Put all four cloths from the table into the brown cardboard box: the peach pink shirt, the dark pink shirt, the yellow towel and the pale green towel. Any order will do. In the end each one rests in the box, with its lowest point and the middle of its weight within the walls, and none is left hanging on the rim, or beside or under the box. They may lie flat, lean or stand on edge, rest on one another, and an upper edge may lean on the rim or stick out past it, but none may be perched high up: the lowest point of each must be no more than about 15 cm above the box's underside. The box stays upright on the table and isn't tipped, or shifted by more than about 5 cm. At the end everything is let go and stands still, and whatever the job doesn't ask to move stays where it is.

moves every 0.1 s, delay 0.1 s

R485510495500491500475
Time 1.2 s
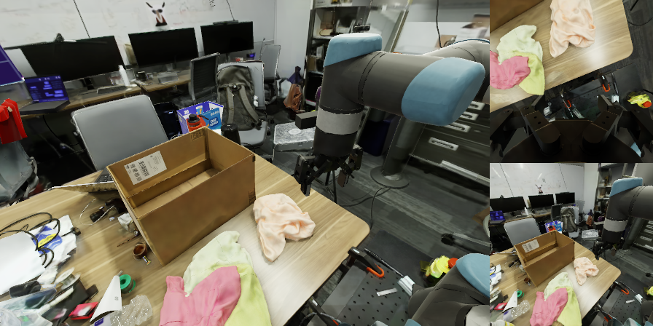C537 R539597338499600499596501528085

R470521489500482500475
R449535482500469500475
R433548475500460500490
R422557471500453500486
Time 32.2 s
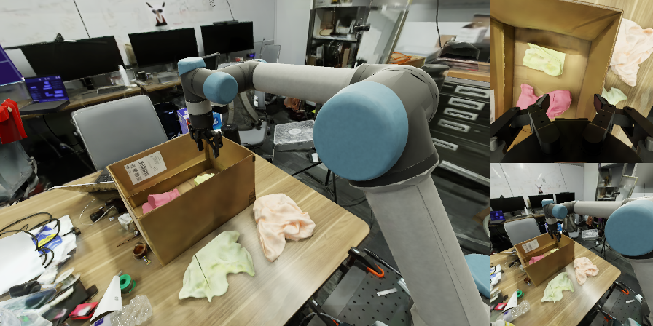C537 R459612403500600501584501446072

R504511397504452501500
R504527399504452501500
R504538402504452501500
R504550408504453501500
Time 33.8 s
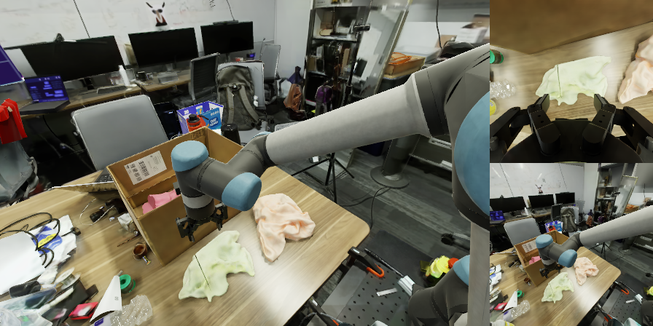C537 R461642344494600506588502547072

hold
hold
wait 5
R498515504501500502500
R496529508503500503500
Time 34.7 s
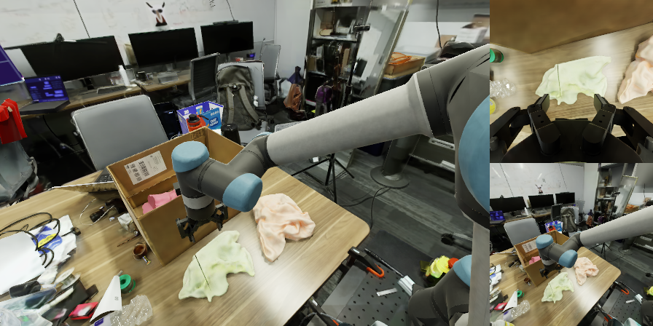C537 R461642344494600507588502547072

R493550513506499505500
R491568518508498506500
R490578519507498505500
R490582519507498505500
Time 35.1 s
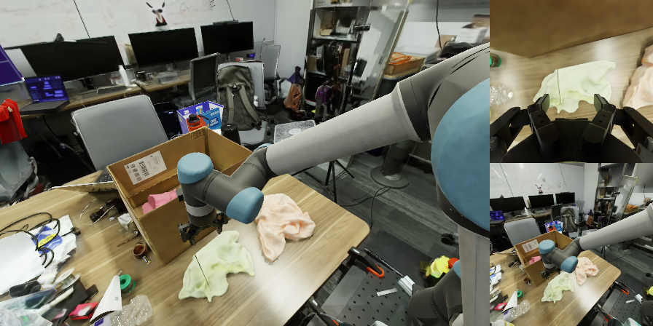C537 R459654347489599512587504548072

R491581517504498503500
R492578514503499502500
R494568511
R495559509
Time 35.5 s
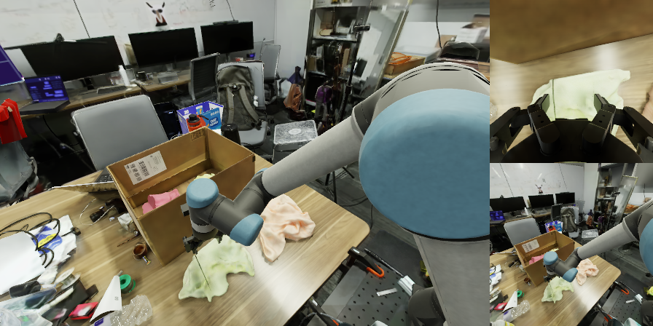C537 R456672351485598515587505550072

R496550507
R497543506
R498531505500500499460
R499521504500500499460
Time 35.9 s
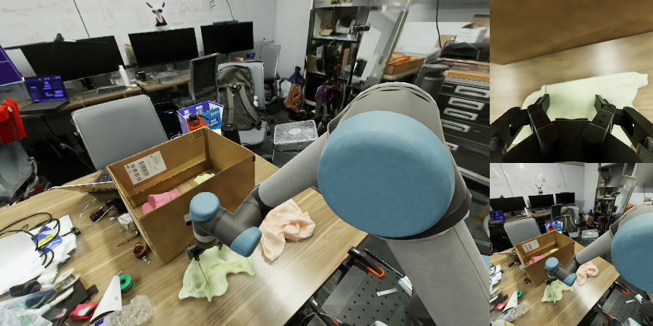C537 R455682353485598516587505550072

R499513503500500499460
R500508502
R500505502499500500460
R500504501499500500460
